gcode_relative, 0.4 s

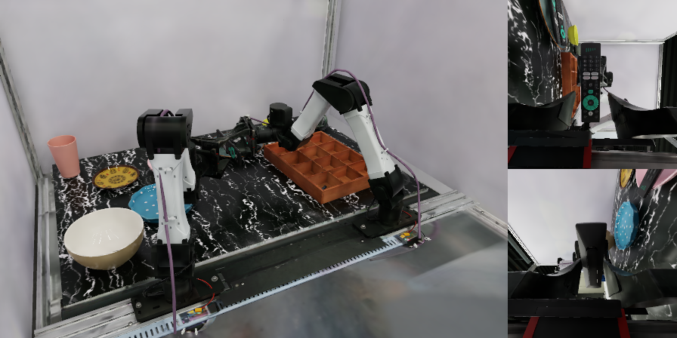R 378 17 157, 19 98 0, 1 -1 -100, 44. L 340 52 161, 72 -69 1, -1 1 100, 67. Camera -633 421 705, 78 -37 -51, -44 -90 0

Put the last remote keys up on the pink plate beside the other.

T1 G91 G1 X0.0 Y0.0 Z0.0 A0.0 B0.0 C0.0 S28.5
T2 G91 G1 X-0.6 Y-9.5 Z0.3 A-0.3 B-0.4 C0.0 S67.5
